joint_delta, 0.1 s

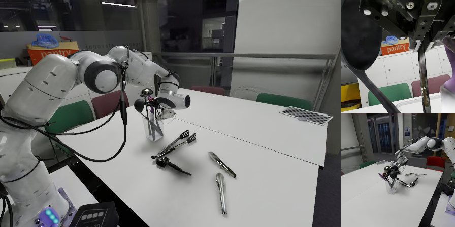R joints -20 46 19 -87 64 100 -119, 673 183 241, -4 97 -23, 99 0 -17, 11. Camera 28 -649 635, 66 63 -42, 67 -74 -6

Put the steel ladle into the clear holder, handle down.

R507500495491493518485489
